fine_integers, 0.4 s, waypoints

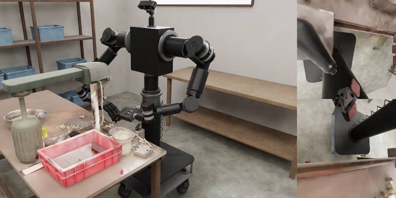R 226 -325 -3, -81 52 -29, 59 71 -38, 117, tips -37 84 167, 70 210 227, 66 239 203, 64 257 170. L 226 -14 41, -88 -44 -14, -44 68 59, 117, tips -32 -92 165, 54 -218 212, 49 -244 186, 47 -262 154. Base. Camera 1502 1406 924, -67 -66 -34, -70 71 0
22595,-32517,-268,-8712,-16473,-1134,11700,-3742,8397,16749,6968,21025,22676,6638,23868,20254,6416,25722,16980,22561,-1365,4096,8990,-14634,-1264,11720,-3249,-9152,16478,5399,-21812,21186,4873,-24413,18618,4737,-26197,15363,0,0,0

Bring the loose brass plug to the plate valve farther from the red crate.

22611,-32301,-551,-8715,-16473,-1131,11700,-3742,8429,16692,6971,21025,22676,6662,23874,20258,6454,25731,16984,22665,-1432,3858,8990,-14626,-1266,11729,-3242,-9123,16541,5468,-21834,21196,4928,-24433,18626,4758,-26205,15365,-2,4,3
